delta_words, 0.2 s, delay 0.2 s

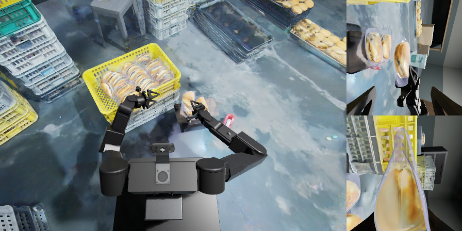R 121 1044 632, -54 14 83, -3 -99 15, 42. L -111 965 628, 84 36 40, 33 -93 14, 69. Camera 1445, 0 89 46, 100 0 0

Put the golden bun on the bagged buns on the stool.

R right 35 down 47 away 16 tipnear 2 ccw 4 tipright 4 close 1 L left 34 up 12 away 24 tipaway 1 ccw 4 tipleft 9 open 1
